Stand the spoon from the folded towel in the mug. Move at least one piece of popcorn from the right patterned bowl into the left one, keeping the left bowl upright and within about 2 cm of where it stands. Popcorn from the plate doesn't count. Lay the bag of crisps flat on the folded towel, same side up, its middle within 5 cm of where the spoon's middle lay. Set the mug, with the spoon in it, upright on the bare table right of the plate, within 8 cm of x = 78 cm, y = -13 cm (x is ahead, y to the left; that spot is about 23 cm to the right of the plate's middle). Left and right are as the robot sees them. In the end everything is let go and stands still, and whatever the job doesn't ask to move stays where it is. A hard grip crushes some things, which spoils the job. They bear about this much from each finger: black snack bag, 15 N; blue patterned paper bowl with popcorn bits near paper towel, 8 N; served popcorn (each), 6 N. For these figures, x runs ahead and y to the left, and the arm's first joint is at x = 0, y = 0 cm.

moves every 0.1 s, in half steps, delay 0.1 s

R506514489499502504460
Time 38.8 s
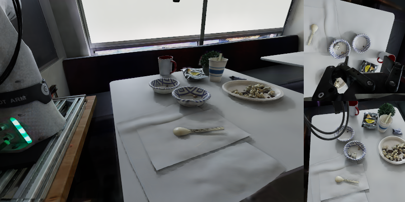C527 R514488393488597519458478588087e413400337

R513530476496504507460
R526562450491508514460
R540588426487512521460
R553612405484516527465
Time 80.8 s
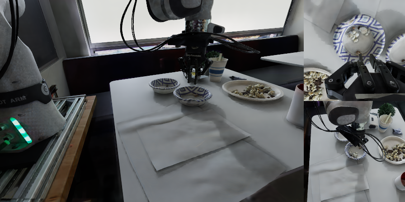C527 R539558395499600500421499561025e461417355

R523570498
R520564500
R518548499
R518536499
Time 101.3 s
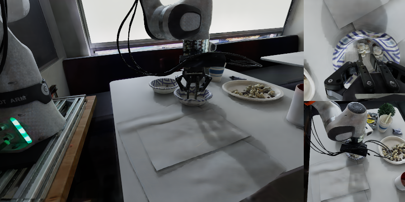C527 R538572387500600500400500509027e468421352

hold
R501496501
R497496500
R499496499
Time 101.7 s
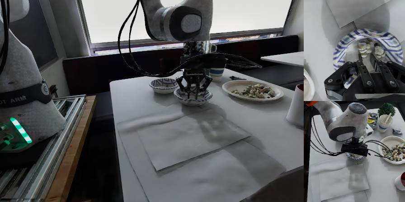C527 R538573387500600500400500508027e468422352

R497496500
R497496500
R497496500
R497496500
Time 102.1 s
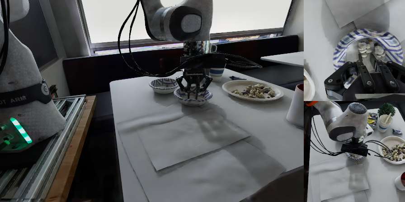C527 R538573387500600500400500509027e468422352

R497496497
R497496497
R497496497500500500489
R497496497500500500489
R497496497500500500492
R497496497
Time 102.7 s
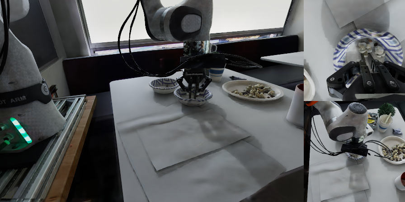C527 R538572387500600500400500509015e468422352

R497496497
R496498499
R496498499
R496500499
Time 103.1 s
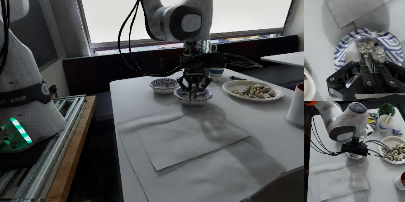C527 R538572387500600500400500509015e468422352

R496500499
hold
hold
hold
hold
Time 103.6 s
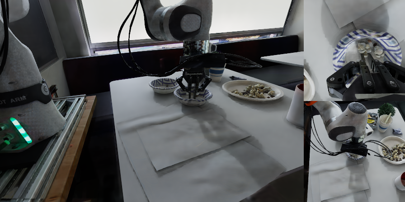C527 R538572387500600500400500509015e468422352

hold
R500502500501500501506
R501502501501500501506
hold
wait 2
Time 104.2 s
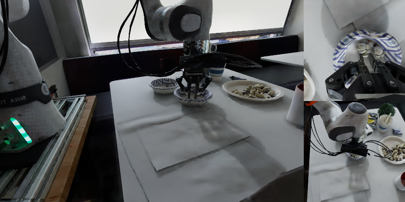C527 R538572387500600500400500509022e468421352

hold
hold
hold
hold
hold
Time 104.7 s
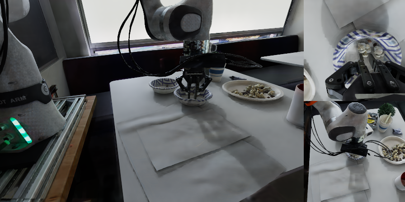C527 R538572387500600500400500509022e468421352

hold
hold
hold
hold
hold
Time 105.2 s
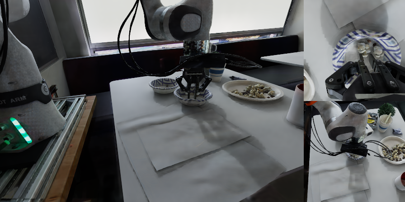C527 R537572387499600500400499509022e468421352

R503502500500500500491
R503502500500500500491
R503502500500500500494
hold
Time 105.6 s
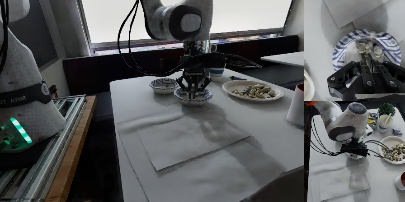C527 R537572387499600500400499509012e468422352

hold
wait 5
R501478504
R500456508
R500436511
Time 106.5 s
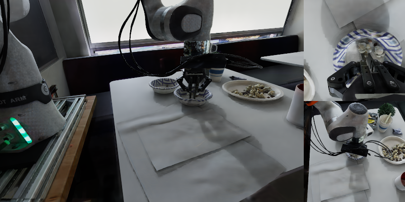C527 R538572388499600500400499509012e468421352

R497422511
R494434506
R492452500
R490472496
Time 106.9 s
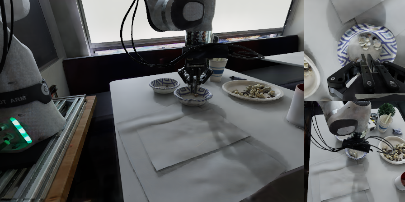C527 R539564390499600500400499509012e465419351

R489486494
R487492493
R489492494
R489492494
R490492496
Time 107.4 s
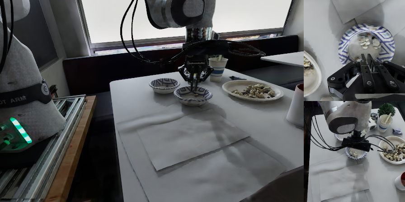C527 R539563390499600500400499509012e463418351

R492492497
R496494499
hold
hold
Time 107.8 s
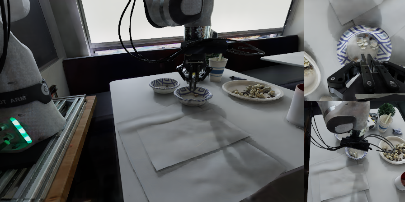C527 R538562389499600500400499509012e462417351

hold
R504504501
R504504501
R504504501
R503504503
R503504503
R503504503
R503504503
R501520496501500499509
R502538490501500499509
R500548489501500499506
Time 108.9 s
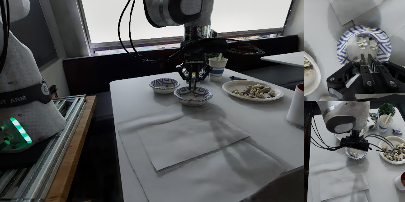C527 R538562389499600500400499509019e462417351

R500552489
R503546489
R506538492
R507530493
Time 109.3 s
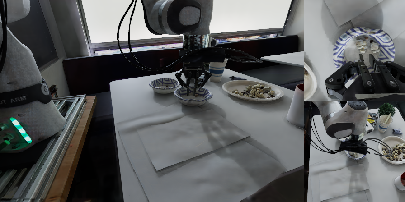C527 R537568388499600502401499510022e465419351

R510526493
R510518493
R510512493
R511508495
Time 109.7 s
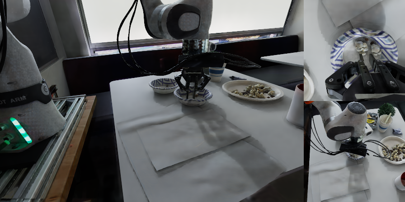C527 R536571388499600502401498510022e467421351

R511506495
R511506495
R511506495
R510506496
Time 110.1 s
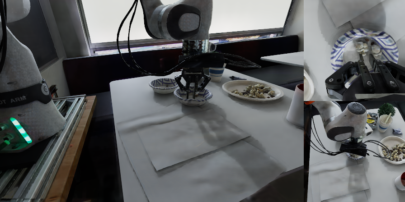C527 R537571388499600502400499510022e467421351

R507504502
R504504504
R503502506
hold
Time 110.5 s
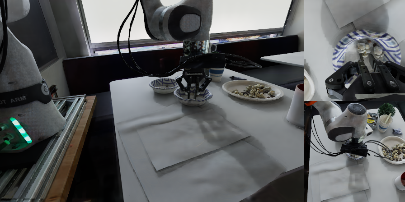C527 R537572387500600501400500508022e468421351

hold
hold
hold
hold
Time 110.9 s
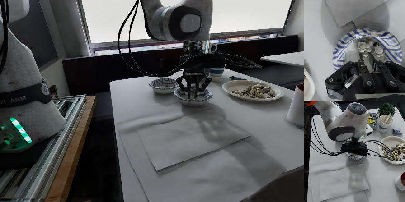C527 R538572388500600501400500509022e468422352

hold
hold
R497498497
R499498496
R499498496
R499498496
R499498496
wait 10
R496498501
R496498501499500501494
R496498501499500501494
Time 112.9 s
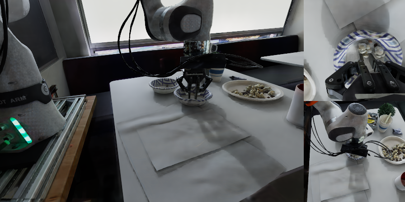C527 R538572387500600501400500510021e468422351

R496498501
R496498501
hold
hold
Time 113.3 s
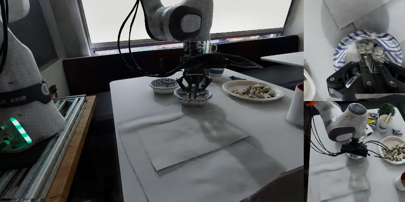C527 R538572387500600500400500509015e468422351

hold
hold
hold
hold
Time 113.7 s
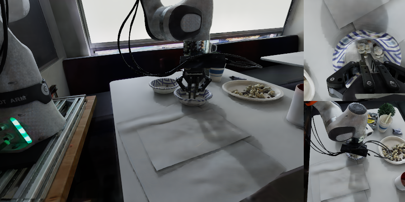C527 R537572387499600500400499509015e468421351

hold
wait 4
R501502499500500500506
R501502499500500500506
hold
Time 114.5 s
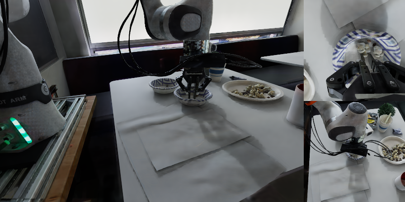C527 R537572387499600500400499509019e468421352

hold
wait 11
R501502501500500500490
R501502501500500500490
R501502501500500500493
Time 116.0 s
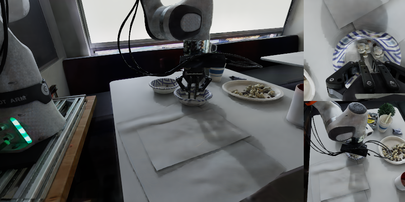C527 R537572387499600500400499510015e468421352

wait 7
R501488501
R503472503
R503458506
R501444507
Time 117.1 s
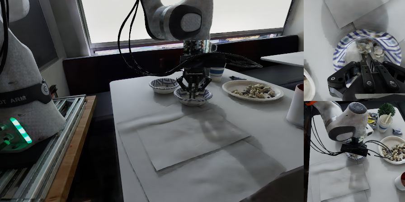C527 R538572387499600500400499509011e468421352

R497448508
R493458507
R489472505
R487482504
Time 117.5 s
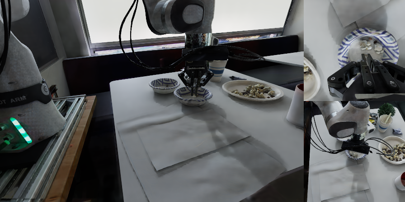C527 R539567388500600499400500509011e465419351

R487486504
R489486503
R490488498
R493492496
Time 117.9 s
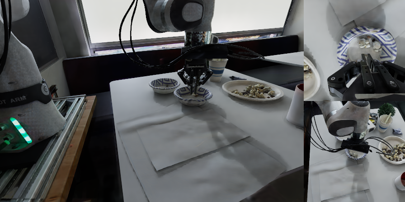C527 R539566389499600500401499510011e465419351

R494496494
R497500494
hold
hold
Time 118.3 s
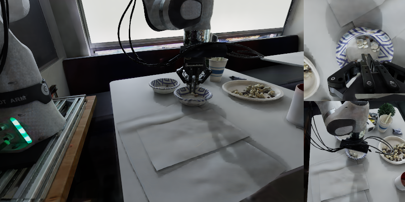C527 R538564388499600500400499510011e463418351

hold
R503502503
R503502503
R503502503
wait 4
R503480503
R503460503
R483442525
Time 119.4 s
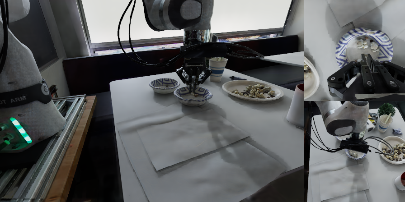C527 R538564388499600500400499510011e463417351

R459430544500502500500
R432446571
R409466587497506500500
R395486595496508501500
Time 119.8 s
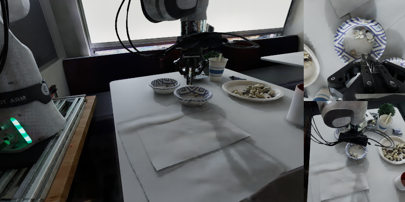C527 R534557396500600502400500509011e458414352

R390496600496510501500
R398506596497510500500
R408510591496510499500
R435534565497508497500
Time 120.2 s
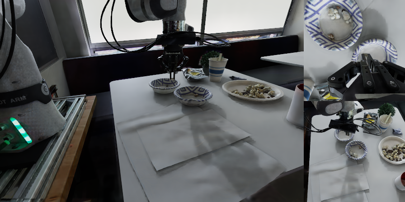C527 R518557412498600501401498511011e453412356

R460556542497506494500
R486572517499506496500
R500584503497506497500
R509576497
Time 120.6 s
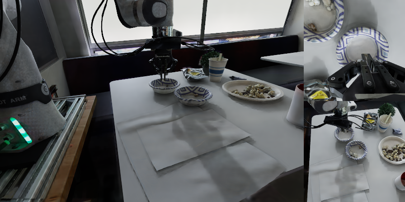C527 R510562419499600501401499513011e454414360

R510564499
R513540504
R514524509
R515512510
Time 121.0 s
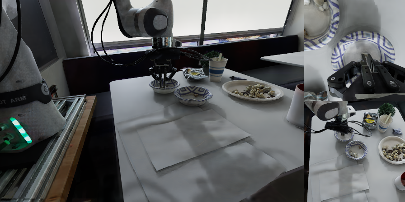C527 R510570418498600501401498514011e459418363

R514508509
R514508506
R514508506
R511508506
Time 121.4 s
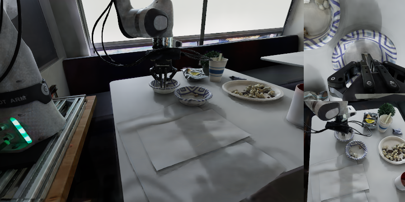C527 R510570418499600501401499514011e459418363

R507508504
R503506503
hold
hold
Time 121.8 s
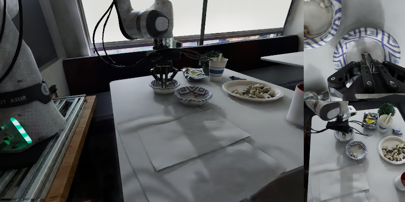C527 R511572419500600500401500515011e460419364

hold
hold
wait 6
R499498499500498500540
R499498499500498500540
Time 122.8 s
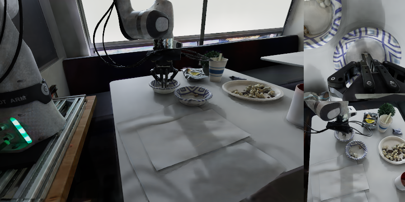C527 R512572419500600500401500515013e460419365

R499498499500498500540
R499498499500500500535
R499498499500500500526
R499498499500500500517
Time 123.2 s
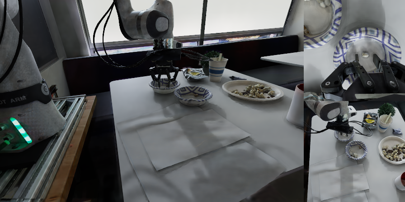C527 R512572419500600500401500515047e460419365

R499498499500500500507
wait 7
R499478499
R499456499
R505412509500498494500
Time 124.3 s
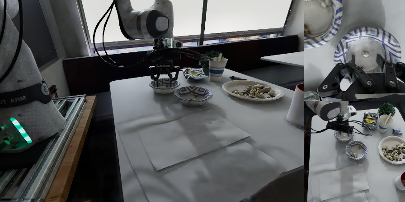C527 R512571419500600500401500515059e459418364

R507376516499498490500
R531376556498494469500
R551390590495492449500
R567424619493492432500
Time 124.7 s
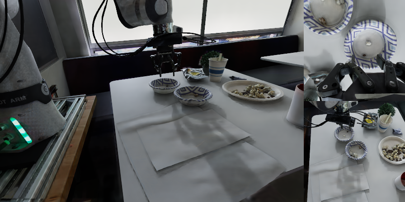C527 R518553426515599500402515511059e451413363

R579452643495492422500
R590480655496492418500
R603498662497490416500
R593534649496492421500
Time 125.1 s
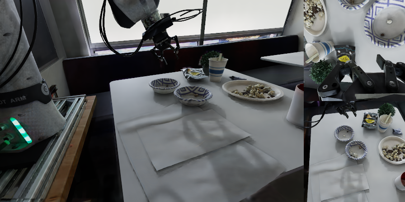C527 R525544442548588500413548504059e445413370

R582564637496494426500
R561578607497496442500
R544580583497496456500
R536558554498498472500
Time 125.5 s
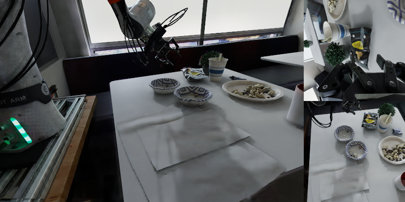C527 R533549458575567501433575500059e445423386

R530534535500500483500
R526516522500500489500
R522506515502500493500
R517506512500500494500
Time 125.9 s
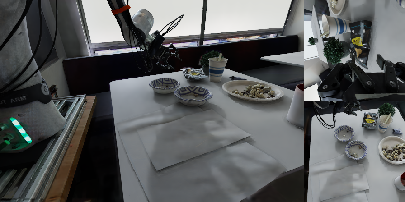C527 R535554462579561501439579499059e445430393

R513510510
R508512511
R505514509
R503510506
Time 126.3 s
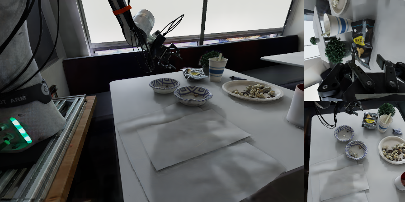C527 R536555463580559501441580499059e445431394

R503506503
hold
R501496499
R500494497
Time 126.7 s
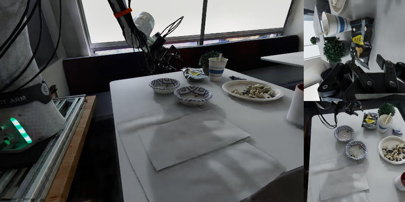C527 R537556464581559501441581499059e445432395

R497496497
R497496497
R497496497
R497496497
R497496497
R497496497
R507512502499500496500
R518526505500500492500
R531542509500502486500
R539560515500502483500
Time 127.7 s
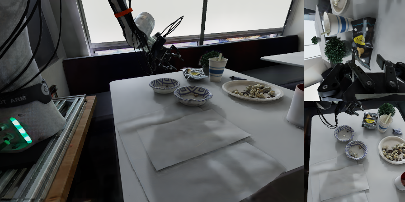C527 R538556463582557501443582499059e446433396

R542560518500502486500
R541554519500500489500
R538542519500500492500
R536530518502500493500
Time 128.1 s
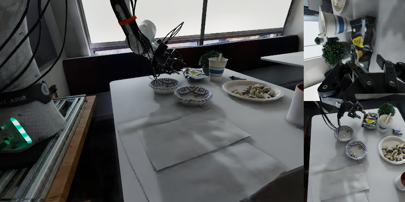C527 R542562464585553500447585499059e447439400

R535520516
R535516513
R534514512
R535516511
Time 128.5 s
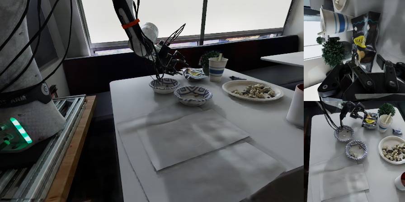C527 R546563465586550500450586499059e449443401

R535516511
R534516512
R526508519500498506500
R521500524498498510500
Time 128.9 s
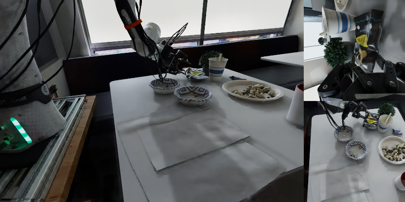C527 R550562466587549500451587501059e450444402

R516490534497498514500
R515484538498498518500
R516478543497498523500
R519474543498498527500
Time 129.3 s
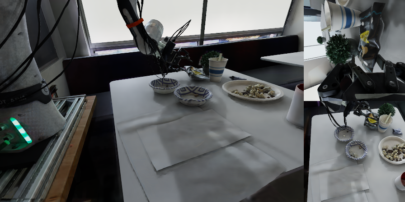C527 R553559470585552500448585500059e451444401

R526470539499498528500
R533468535501498530500
R542468526501498530500
R545470521501498530500
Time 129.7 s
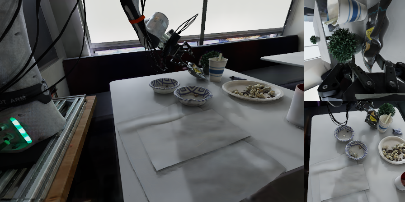C527 R557553475579561500439579500059e455443398

R539492515499496525500
R531516512500496523500
R520542512501496518500
R512562513501496516500
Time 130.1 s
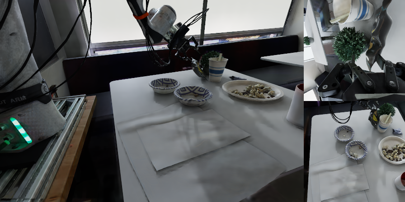C527 R563549475573569499431573500059e460444394

R511572514501498513500
R512572516501498510500
R512556516503498509500
R511540517503498509500
